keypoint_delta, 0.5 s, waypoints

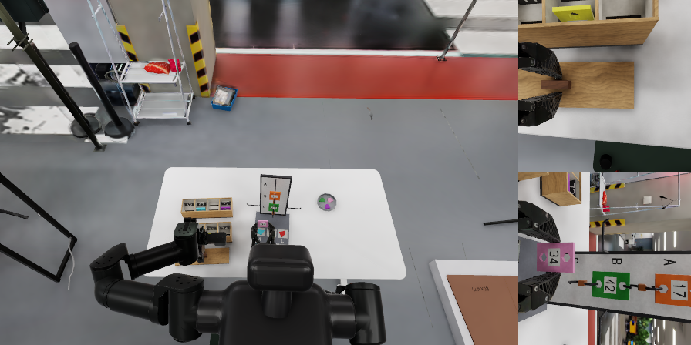R 21 1211 553, 1 18 98, 100 -1 -1, 44. L -255 1300 437, 0 100 0, 4 0 -100, 23. Camera 1324, 0 82 57, 100 0 0

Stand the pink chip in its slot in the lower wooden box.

R463480498494498491406499500 L500491499501501494500501507
